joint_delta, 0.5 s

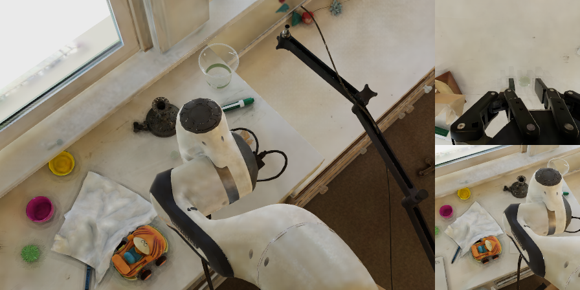R joints -15 -9 -19 -142 -4 134 -16, 382 -255 239, 1 0 -100, 25 97 0, 37. Camera 194 -9 1228, 19 -31 -93, -85 -53 0

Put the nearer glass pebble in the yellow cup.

R502521502497506521498501
